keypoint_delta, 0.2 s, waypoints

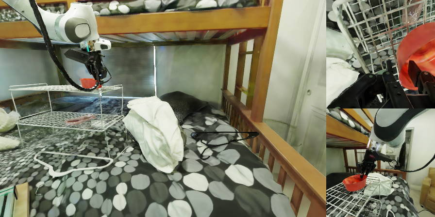R -333 118 858, -5 93 36, -85 -22 48, 30. Camera 502, 0 30 95, 100 1 0

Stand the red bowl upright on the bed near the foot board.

R499503500473494514524507485
